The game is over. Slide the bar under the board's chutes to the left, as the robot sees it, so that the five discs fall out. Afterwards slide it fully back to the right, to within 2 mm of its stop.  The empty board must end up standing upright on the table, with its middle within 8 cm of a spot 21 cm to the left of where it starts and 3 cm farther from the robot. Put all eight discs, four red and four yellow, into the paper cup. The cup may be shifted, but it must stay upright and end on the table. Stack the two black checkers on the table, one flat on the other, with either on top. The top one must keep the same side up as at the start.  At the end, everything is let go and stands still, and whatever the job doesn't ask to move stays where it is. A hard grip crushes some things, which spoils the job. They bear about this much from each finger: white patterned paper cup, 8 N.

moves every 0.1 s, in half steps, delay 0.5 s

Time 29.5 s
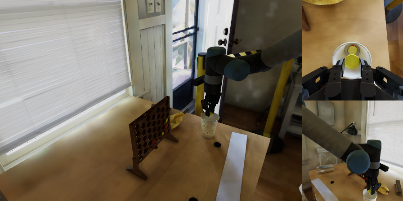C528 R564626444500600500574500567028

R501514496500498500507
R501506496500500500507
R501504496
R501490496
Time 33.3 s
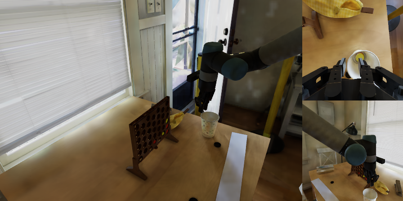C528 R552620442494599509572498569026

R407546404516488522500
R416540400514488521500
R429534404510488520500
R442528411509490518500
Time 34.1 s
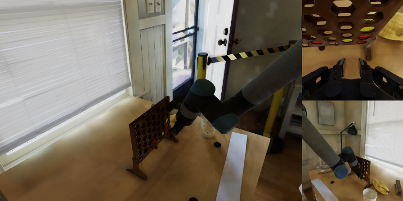C528 R516636416466589530563498578026

R502512488
R500510492
R500510494
R499506496
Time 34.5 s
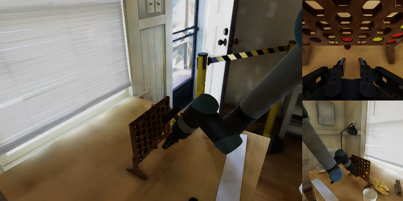C528 R508638404456584532558499581026

R501504498
hold
hold
hold
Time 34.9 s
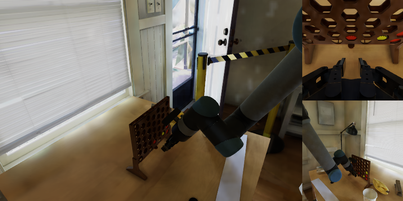C528 R507639403455584532558500582026

hold
R492506506
R484512512
R476518516
R478516516
R479516514
R481512513
R484510512
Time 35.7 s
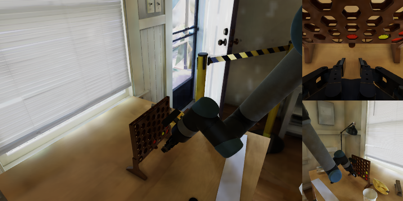C528 R507640403455584531558500582026

R486506512
R486506512
R488506511
R489504509
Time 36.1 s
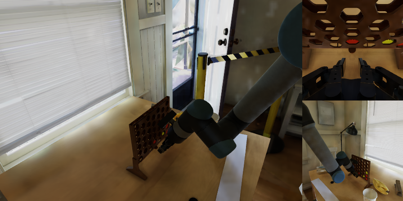C528 R503644405455584531558500582026

R491502510
R490500505
R492500500
R494498494
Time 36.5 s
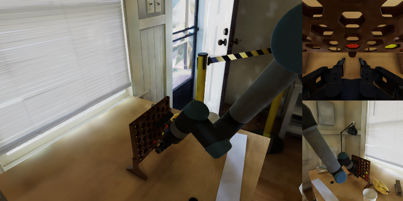C528 R500645407455584531558500582026

R494498494
R493496496
R493496496
R493496496
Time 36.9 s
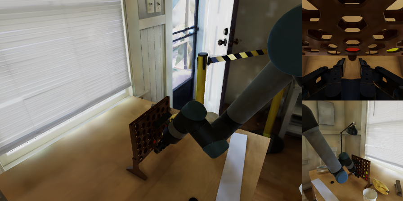C528 R499646407455584531558500582026

R495496496
R494496498
R494496498
R494496498
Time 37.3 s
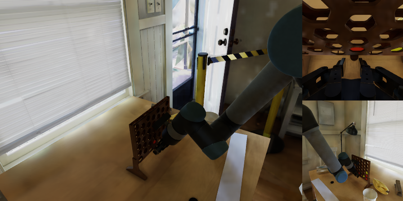C528 R498646406456584531558500582026

R494498498
R494498498
R494496498
R494496498
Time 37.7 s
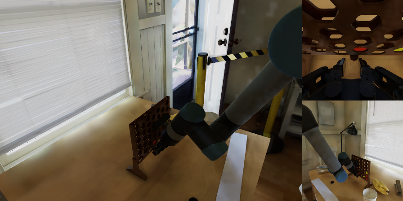C528 R497646405456584531558500582026

R496496499
R494496498
R494496498
R494496498
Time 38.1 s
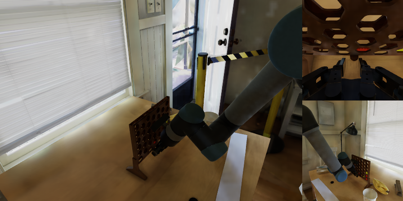C528 R497646404456584531558500582026

R497496501
R497496501
R497496501
R499496502
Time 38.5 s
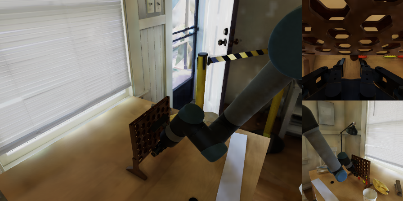C528 R496646403456584531558500582026

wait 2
R503498505500500500473
R505498510500500500473
R504498508500500500475
R503498505500500500484
R508498496500500500484
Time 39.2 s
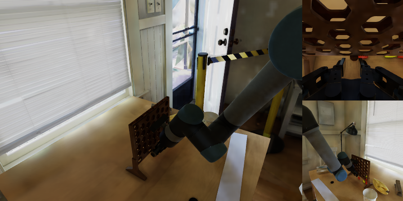C528 R496646403456584531558500582026

R513498493500500500484
R516498490
R516498490
R516498490
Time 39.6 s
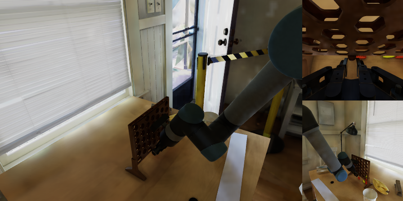C528 R496646404456584531558500582016

R515498492
R513498493
R512498495
R510498495
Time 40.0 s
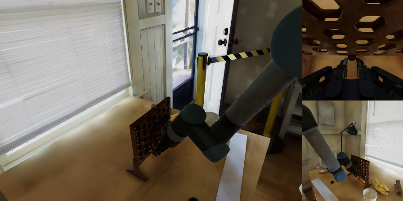C528 R498646403456584531558500582016

R510498495
R510498495
R510498495
R508498496
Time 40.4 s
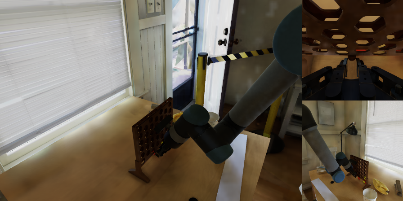C528 R500646401456584531558500582016

R508498496
R507498498
R507498498
R505498497
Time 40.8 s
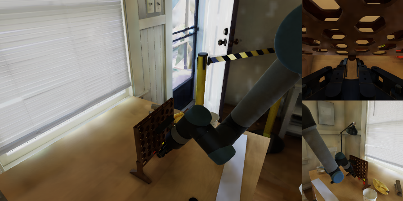C528 R501646400456584531558500582016

R508498496
R508498496
R508498496
R505498497
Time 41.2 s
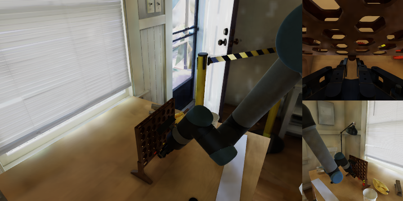C528 R502646400456584531558500582016

R507498498
R507498498
R507498498
R503498497
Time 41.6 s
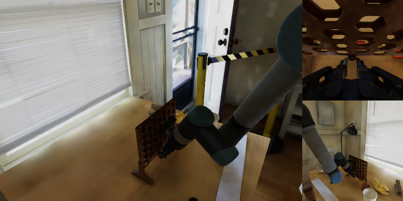C528 R503646399456584531558500582016

R503498499
hold
hold
hold
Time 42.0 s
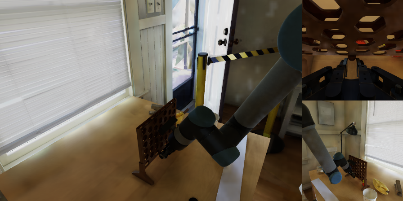C528 R504646399456584531558500582016

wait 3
R503500499
R505500497
R508500496
R508500496
R506500495
R506500495
R505500497
R505500497
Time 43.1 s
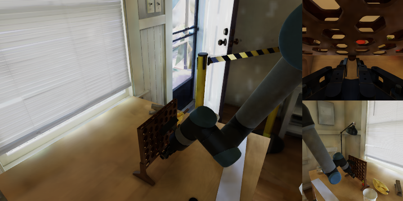C528 R505646398456584531558500582016

R503500497
R503500497
R503500497
R506500495
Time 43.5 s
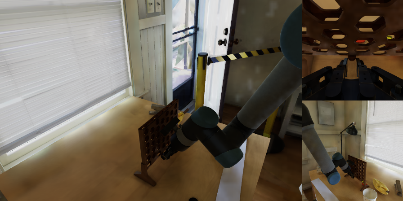C528 R506646397456584531558500582016

R506500495
R505500497
R503500497
R503500497
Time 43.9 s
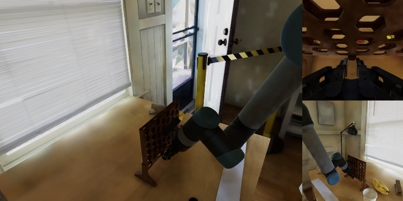C528 R507646397456584531558500582016

hold
hold
hold
hold
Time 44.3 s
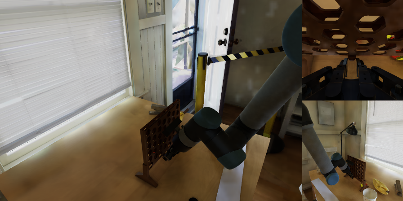C528 R508646396456584531558500582016

R500500500500500500514
R501500503500500500511
R509500511500500500511
R514500521
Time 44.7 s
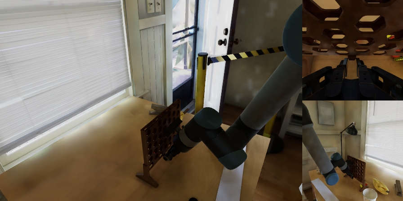C528 R508646396456584531558500582016

R519502527
R517502524
R514502517
R511502512
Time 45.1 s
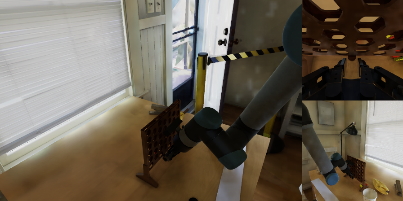C528 R508646396456584531558500582025

R506502506
R505502504
R503502497500500500513
R504502493500500500513
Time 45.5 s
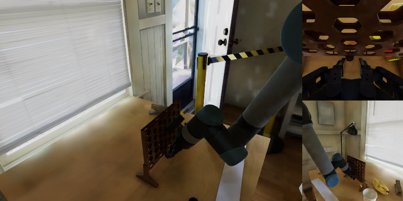C528 R511646400455584531558500582027

R511494487500500500512
R516486484
R519482479
R519482481
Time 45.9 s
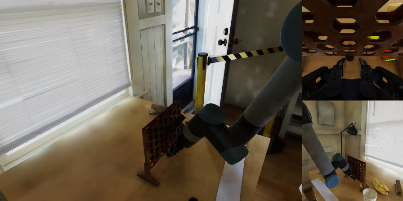C528 R512646401455584532558500582027

R517484480
R513478485
R512476487
R512472489
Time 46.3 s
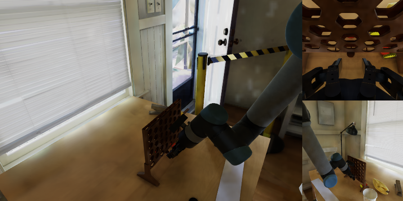C528 R514644399455584532558500582040

R512474487
R509478490
R506490494
hold
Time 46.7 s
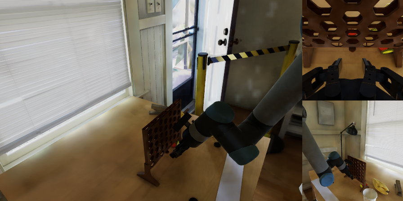C528 R517640396455584532558500582040

hold
hold
hold
R500500500498502499500
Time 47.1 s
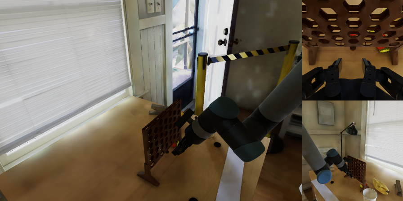C528 R518635394455584532558500582040

R497494503494508500500
R494486506488518498500
R492474512484526499500
R489462513480534498500
R489450513477540499500
R491438510475546499500
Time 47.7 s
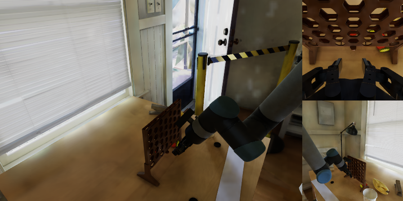C528 R519635394456584531558500581040

R496428507474550496500
R499420502475554494500
R503412499477556495500
R509406492479556493500
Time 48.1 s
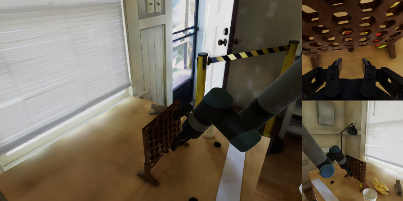C528 R518631396462588529571508570040

R514404488481554494500
R518404483485550493500
R521410479487546494500
R521416479490542493500
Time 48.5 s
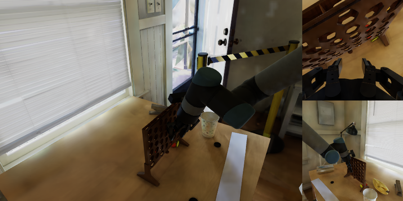C528 R518619397473593524590515542040

R521428481494536494500
R516444484497526497500
R507464490499516497500
R502482494498506499500
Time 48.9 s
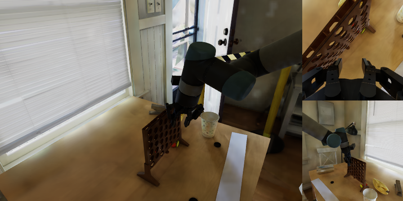C528 R521603394485597520599514508040

R498492499
R498496499
R497496501
R497496501
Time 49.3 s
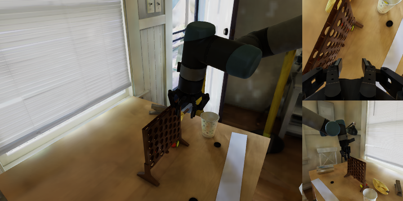C528 R525592391492598517599510487040

hold
hold
hold
R489498507498506499500
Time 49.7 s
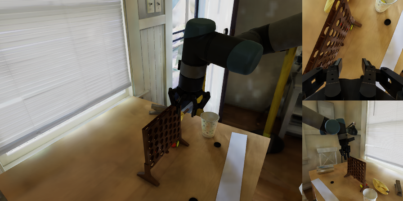C528 R525590391493598517598510485040

R467496523492520500500
R440496544484540499500
R421500557478554497500
R417506558474558496500
R427510551478552495500
R452508533485536495500
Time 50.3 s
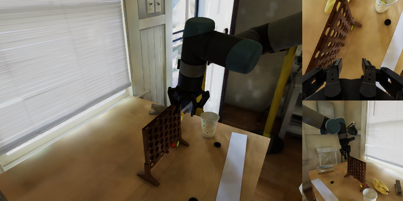C528 R524590391493598516598510483040

R480508517492518498500
R497506503496504499500
R500506500
hold
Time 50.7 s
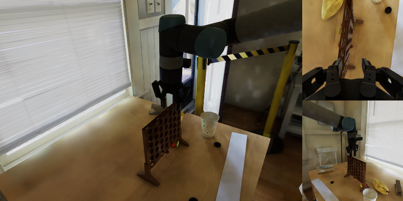C528 R511589401498600505588504453040

hold
hold
hold
hold
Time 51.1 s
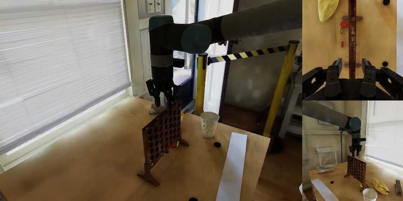C528 R506590404500600500582500443040

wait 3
R500512500
R500524500
R501524498
R501526498
R501528498
R501534498
R501532498
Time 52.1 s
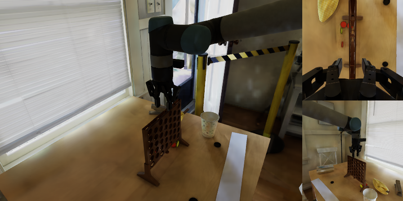C528 R506591404500600500582500443040

R501522498
R501518498
R501516498
R503514499
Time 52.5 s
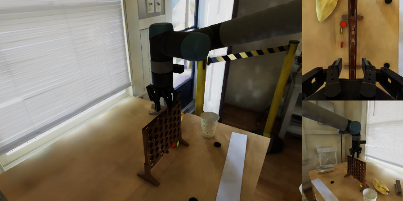C528 R506596404500600500582500443040

R503506499
R501502498500502500460
R501500498500502500460
R501500498500500500461
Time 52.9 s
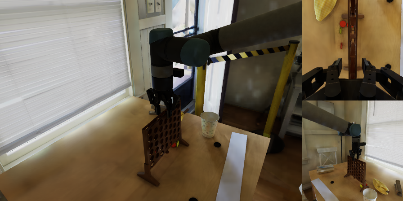C528 R506599404500600500582500443040

R503500499500500500476
R501492498500500500485
R501484498500500500485
R500474500500500500485
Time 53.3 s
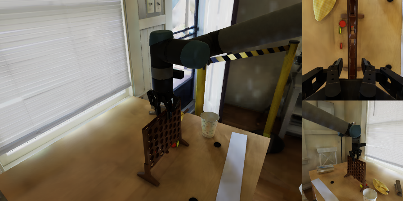C528 R506600404500600500582500442031

R500466500
R499458502
R499456502
R497454503
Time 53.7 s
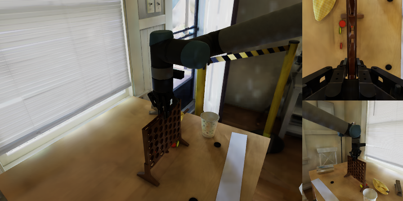C528 R506600404500600500582500442015

R497464503
R497474501
R499486502
R499488502
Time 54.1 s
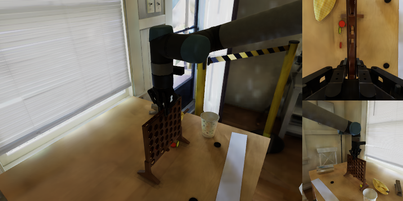C528 R507596403501600499582499442015

R499490502
R497490501
R497492501
R499494502
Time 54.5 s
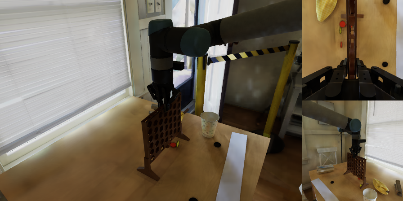C528 R507592403501600499582499442015

hold
hold
hold
hold
